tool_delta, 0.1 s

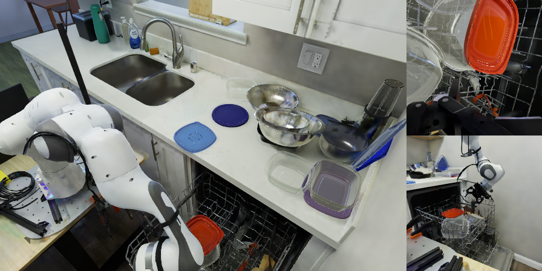R -32 926 365, 26 71 65, 24 -70 67, 88. Camera 776, 0 67 74, 100 0 0

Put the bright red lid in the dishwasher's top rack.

R507502498498503500499
